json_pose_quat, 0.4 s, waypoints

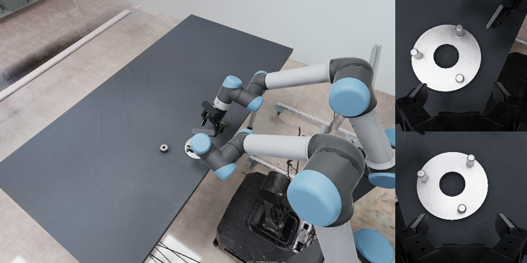R 741 47 78, 17 41 -90, 93 -38 0, 85. L 695 170 81, 21 -39 -90, -89 -46 0, 84. Camera 368 709 1081, 33 -50 -80, -84 -55 0
{"right": {"position": [0.741, 0.047, 0.078], "rotation": [0.127, -0.808, -0.544, -0.188], "gripper": 0.085}, "left": {"position": [0.695, 0.170, 0.081], "rotation": [0.118, 0.833, -0.504, 0.195], "gripper": 0.084}}

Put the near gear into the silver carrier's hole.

{"right": {"position": [0.740, 0.045, 0.084], "rotation": [0.128, -0.810, -0.541, -0.188]}, "left": {"position": [0.694, 0.173, 0.084], "rotation": [0.117, 0.835, -0.502, 0.195], "gripper": 0.085}}
